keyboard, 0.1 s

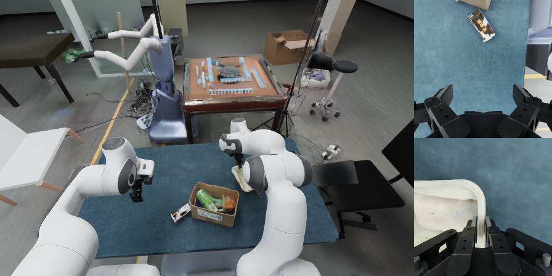R 173 1016 708, 8 97 -21, -34 23 91, 10. L -308 772 414, 0 100 3, 4 3 -100, 85. Camera 1090, -2 73 68, 100 3 0

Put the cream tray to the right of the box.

R> d1 f2 x10
